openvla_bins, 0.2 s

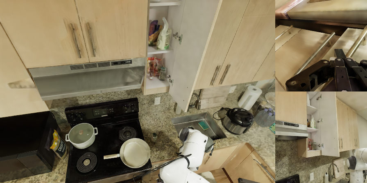R 272 771 1470, -68 42 61, -67 -69 -28, 1. Camera 1463, 0 -76 -65

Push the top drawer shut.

126 122 134 128 131 130 1
